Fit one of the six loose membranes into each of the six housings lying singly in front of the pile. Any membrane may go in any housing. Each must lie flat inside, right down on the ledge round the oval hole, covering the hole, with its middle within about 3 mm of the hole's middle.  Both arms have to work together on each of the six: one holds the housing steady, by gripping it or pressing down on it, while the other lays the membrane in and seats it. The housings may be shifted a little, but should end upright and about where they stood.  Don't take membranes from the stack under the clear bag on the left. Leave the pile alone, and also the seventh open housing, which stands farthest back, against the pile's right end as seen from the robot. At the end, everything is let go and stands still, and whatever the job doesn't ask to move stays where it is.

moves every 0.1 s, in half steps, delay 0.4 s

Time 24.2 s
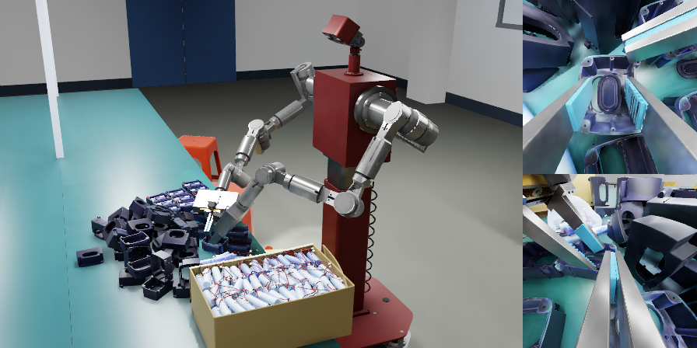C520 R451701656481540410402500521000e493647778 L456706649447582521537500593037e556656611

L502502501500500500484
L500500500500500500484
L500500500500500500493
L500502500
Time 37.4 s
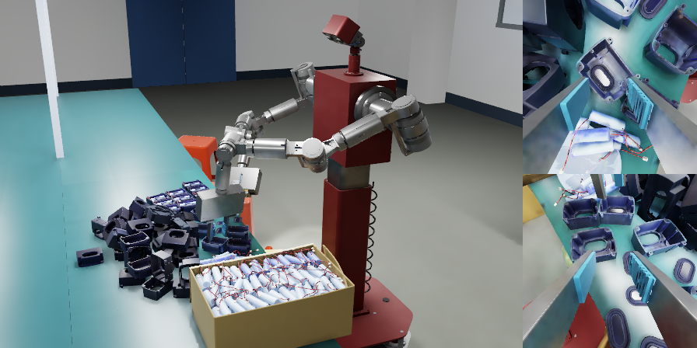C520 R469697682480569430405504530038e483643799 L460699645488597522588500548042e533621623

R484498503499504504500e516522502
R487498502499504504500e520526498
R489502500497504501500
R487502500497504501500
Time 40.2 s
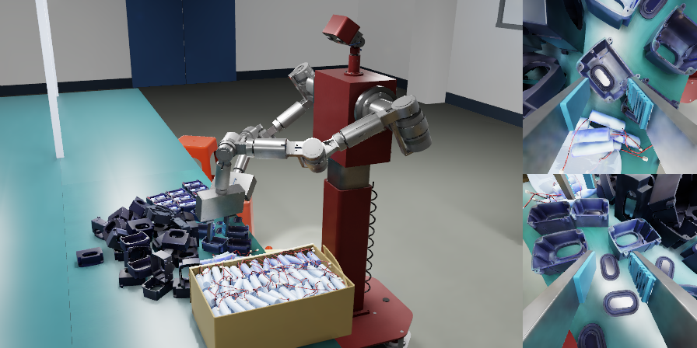C520 R461700683469564430408500540038e494657799 L460699645488597522588500548042e533621623

R503520497500502500500
R503524499
R503524499
R502524501
R502522501
R500516500
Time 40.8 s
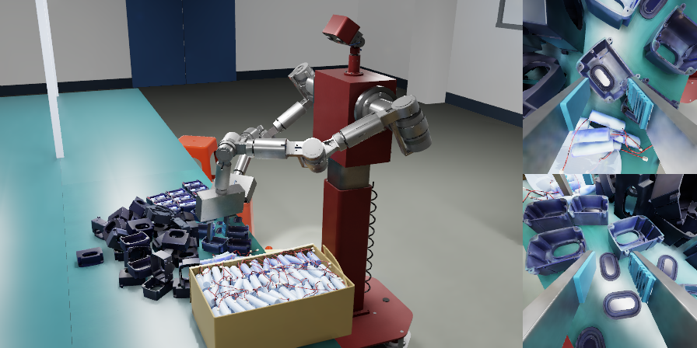C520 R461703683468564430409500541038e495658799 L460699645488597522588500548042e533621623

R500512500
R500508500
R500506500
R500504500500500500483
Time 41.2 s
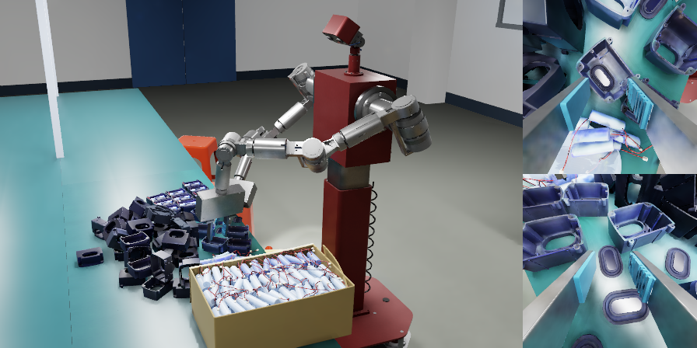C520 R461707683468564430409500541038e496659799 L460699645488597522588500548042e533621623

R503504499500500500483
R501502498500500500493
R500502500500500500494
R499500502500500500494
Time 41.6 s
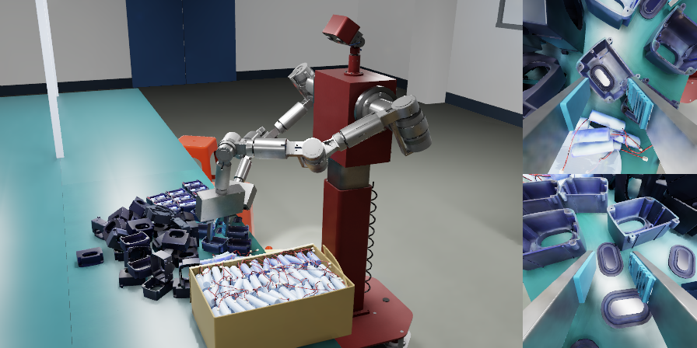C520 R460709683468564430409500541034e497660799 L460699645488597522588500548042e533621623

R497496503500500500504
R497486501
R498476499
R498470499
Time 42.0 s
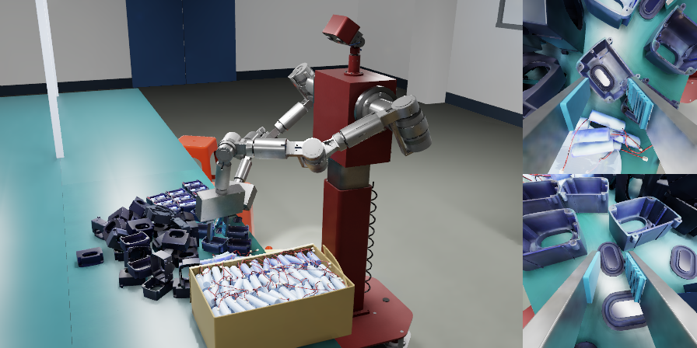C520 R461709682468563430409500541028e497660799 L460699645488597522588500548042e533621623

R498480499
R499482502
R499476502
R498474499
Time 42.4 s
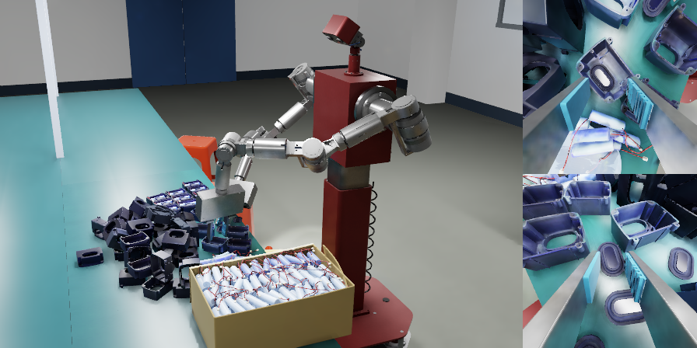C520 R461707683469564430409500541028e496659799 L460699645488597522588500548042e533621623

R502480501500492500500
R506484502500482500500
R507492505500474500500
R507498505498468499500
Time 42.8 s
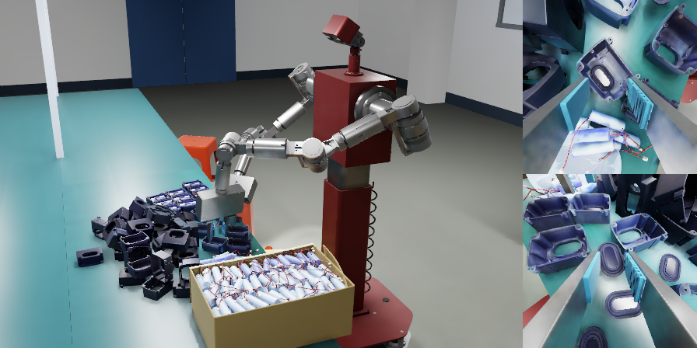C520 R461702683469564430409500541028e494657799 L460699645488597522588500548042e533621623

R506498506499466497500
R506498506499466497500
R509496503499466497500e505504487
R513494500499466497500e505504474
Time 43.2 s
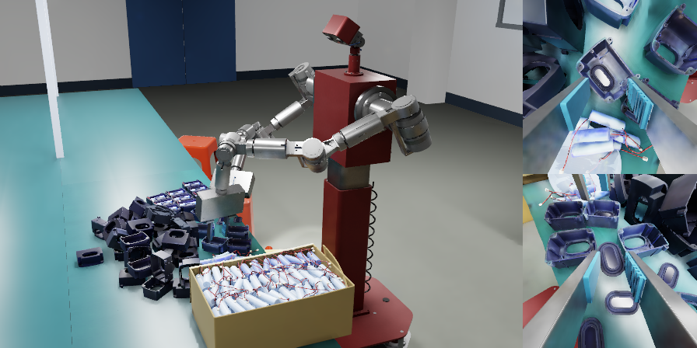C520 R463699683480564426403499525028e491654802 L460699645488597522588500548042e533621623

R515496501499466497500
R512496502501466498500
R510500501501470498500
R510506501499476497500
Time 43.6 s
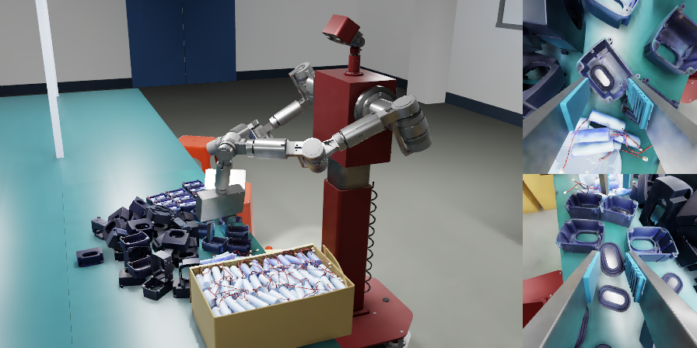C520 R463699685500564423400498499028e489652801 L460699645488597522588500548042e533621623

R506516500499488497500
R503524499
R501528498
R500518500
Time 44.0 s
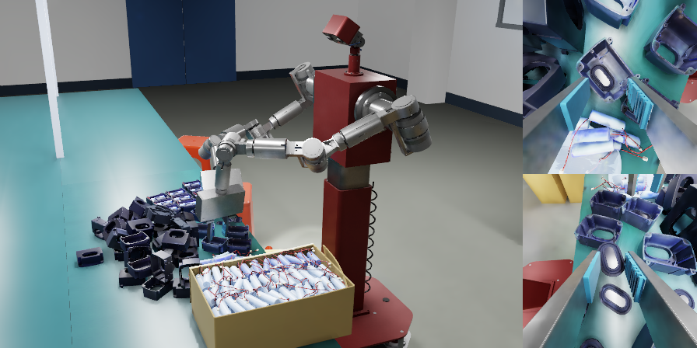C520 R466700686519565426403499475028e489650795 L460699645488597522588500548042e533621623

R503516499
R500522500
R500520500
R500514500
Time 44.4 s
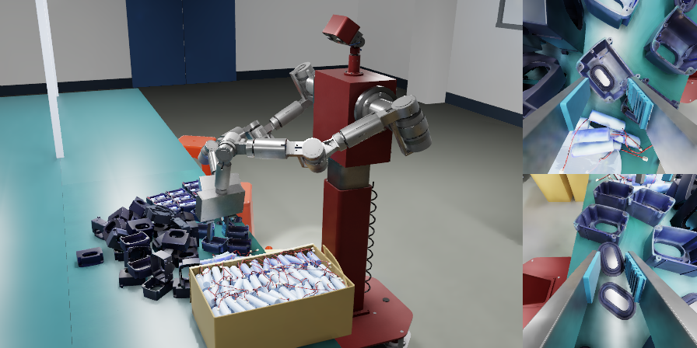C520 R467704686522564427404500472028e490651791 L460699645488597522588500548042e533621623

R500510500
R500506500500498500514
R500502500500498500512
R498498499
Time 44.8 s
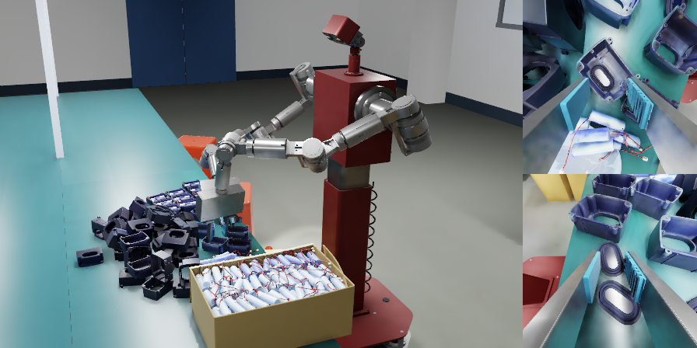C520 R467708686522564426404500472028e491652790 L460699645488597522588500548042e533621623

R496496501
R497488503
R501480503
R499476502
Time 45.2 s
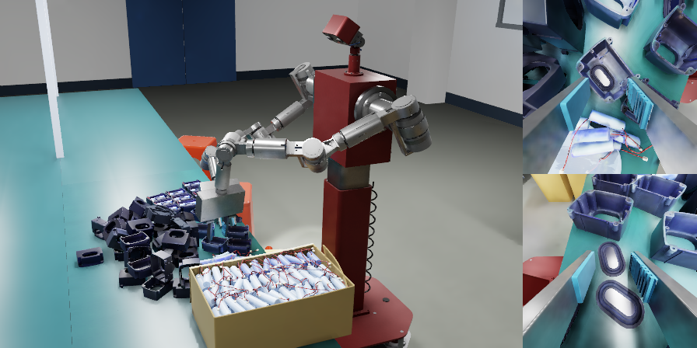C520 R467709685522564426404500471040e492652789 L460699645488597522588500548042e533621623

R499474502
R499476502
R499478502
R499474502
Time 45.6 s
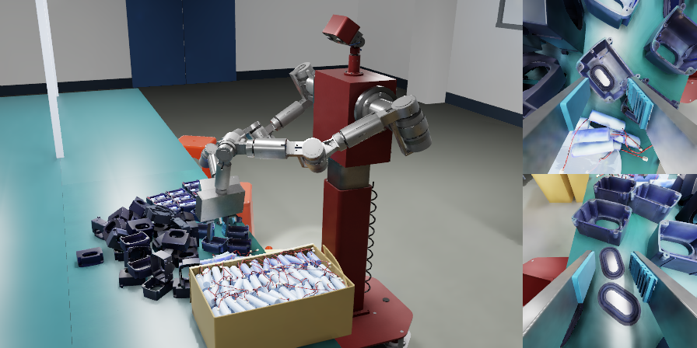C520 R467706685523564426404500471040e491651790 L460699645488597522588500548042e533621623

R497478501
R498488499e503504499
R500494500e506508496
hold
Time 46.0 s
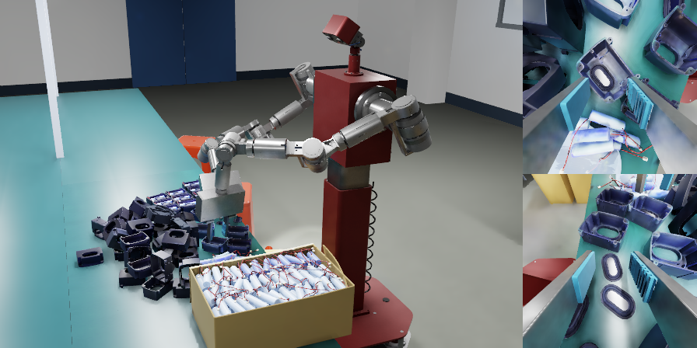C520 R467701685523564426404500471040e489650792 L460699645488597522588500548042e533621623

hold
hold
hold
R491498501503508499500 L504502512507498505460
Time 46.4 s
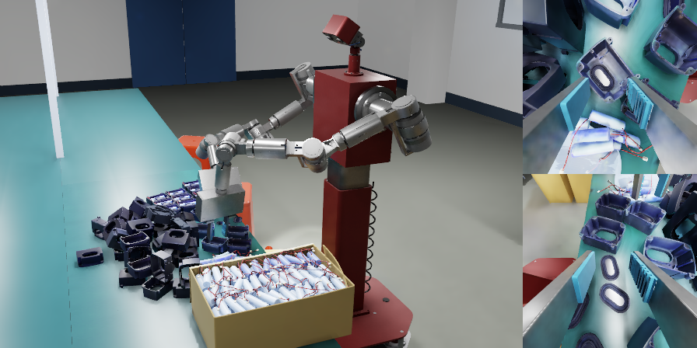C520 R466698686522564427404499471040e489650792 L460699645488597522588500548042e533621623

R485498501507516498500 L508500524514496509460
R482498502506518500500 L512506521514496509481
R480498503506520500500 L508504524514498509500
R478500503509522499500 L505500527514498509500
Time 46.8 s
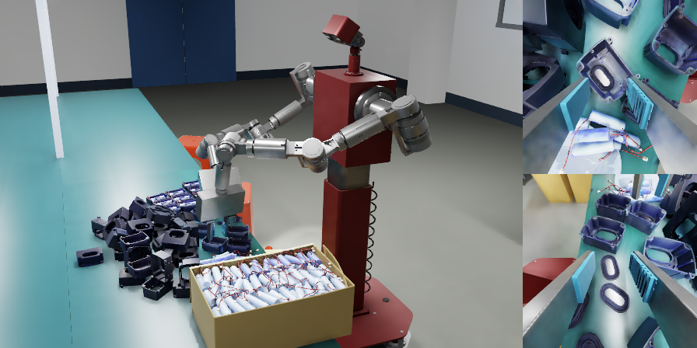C520 R466698686522564426404500472040e489650792 L459698647487596523588500548031e533622622

R480500503509520499500 L506500525514496509500
R480500503509520499500 L508500526515496512500
R478500503509524499500 L508502526515496512500
R478498503507522498500 L507502524514496509500
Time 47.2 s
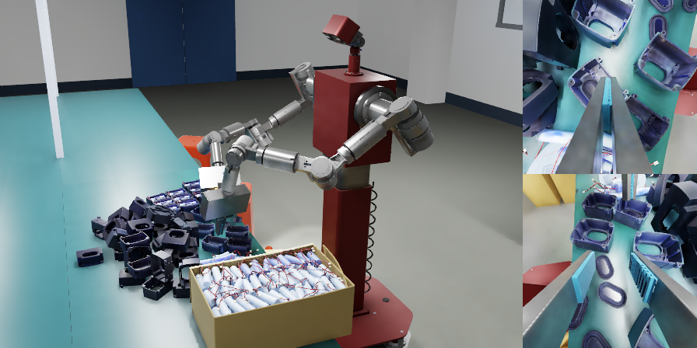C520 R463697686512568427401503486040e488649795 L461698652480592533587501550000e539633614

R480498502509520499500e501498490 L507502524516496510500
R480498502509522499500e502498484 L508500526516496510500
R484498498507520498500 L509502522514498509500
R482500502509520499500 L507502524514498509500
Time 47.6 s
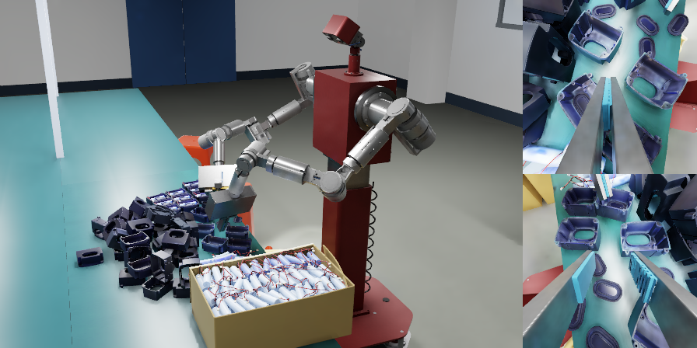C520 R459698686502572431400506503040e487648795 L462698658472586542585503552000e545641609

R482500502509522499500 L508502526516496510500
R480500503509520499500 L508500526516496510500
R479500505509520499500 L508502524514496509500
R477500505509522499500e507498475 L508500526515496512500
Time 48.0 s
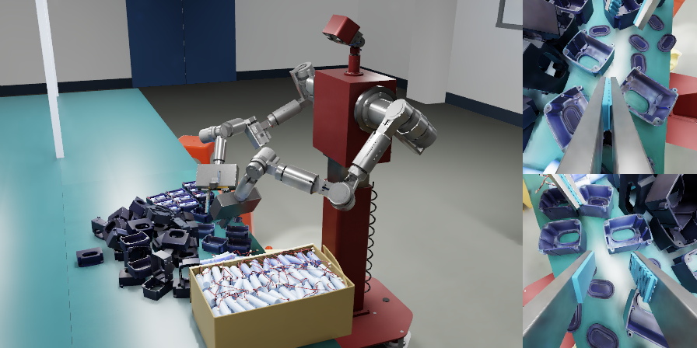C520 R454698687492576436402507521040e486647794 L464698664464579550584503555000e551649607

R478500503509520499500e509500469 L508502526514496509500
R481500500508522496500 L508504524514496509500
R480498502508522496500 L508500526515496512500
R480496502509520499500 L508502524516496510500
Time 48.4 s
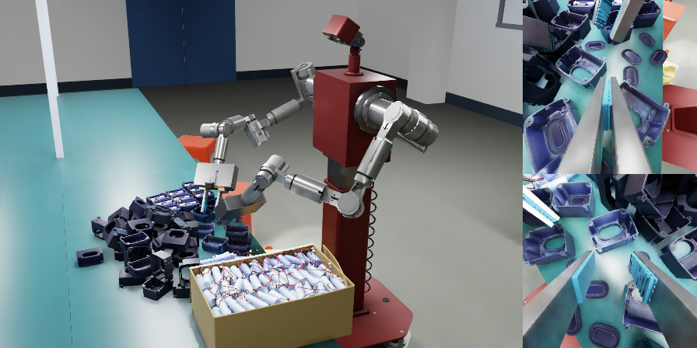C520 R450698688483581443407506536040e485643790 L465697670457569558582503557000e558656607

R482498502509520499500 L508500526514498509500
R483496500507520498500 L507500528514498509500
R483496500507520498500e511488463 L507500528514496509500
R487498500506512500500e510494472 L506500519509498505500
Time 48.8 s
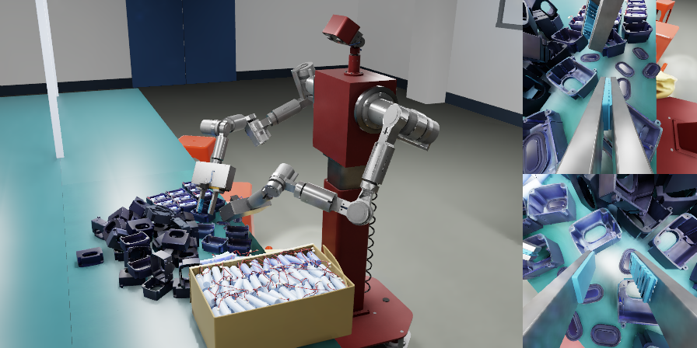C520 R446698689477584452415506552040e486641784 L466697675450559564580503560000e565663609

R492500499505512498500 L505500517509498505500
R489502502505516498500 L504500518513496507500
R489502502506514500500 L507502522513498507500
R489502502506514500500 L506500519510498508500
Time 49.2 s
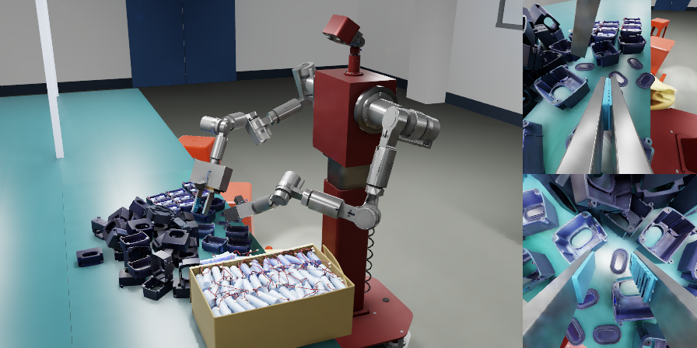C520 R442698689471587461423503564040e487638778 L468697680446550568579503562000e571668611

R494502500504510499500 L505502517509498505500
R496502499 L505504515507498505500
R496504501501504498500 L504500512507498505500
R497504501 L506502513508498503500
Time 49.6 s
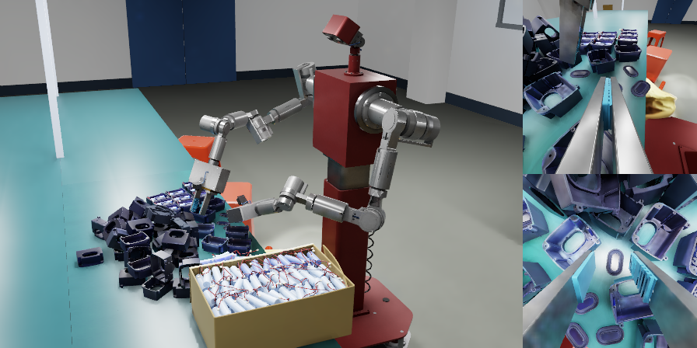C520 R439698690469589467430502572040e489635773 L469697684442541570578502563000e575671614

R498504499502504501500 L504502512506498502500
R498504499 L503502510505500504500
R498502499503502499500 L504502508
L504502508504498501500
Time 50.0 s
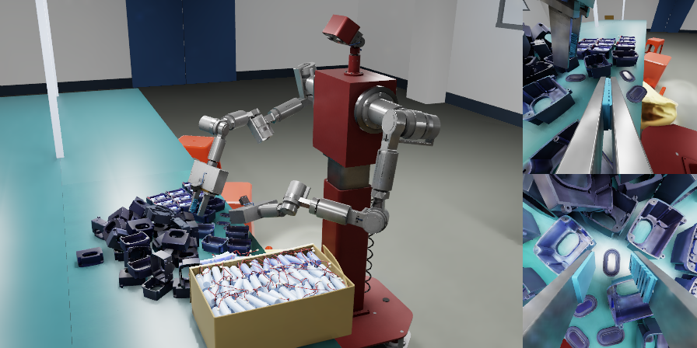C520 R438699690468590471434501575040e490633770 L470697688440535572577502564000e578673616

R503502499500502500500 L502502505
R498504499 L501502504504500501500
R498504499 L501500504503500503500
R498504499 L502500505504498501500
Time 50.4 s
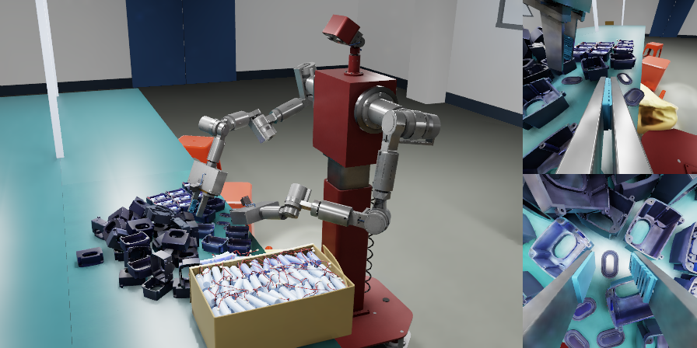C520 R438700690467590472435500576040e491633768 L470697690439531573577501564000e580674617

L502500505504498501500
R497502501 L502502505
L501502504503500503500
R498502499 L501500504
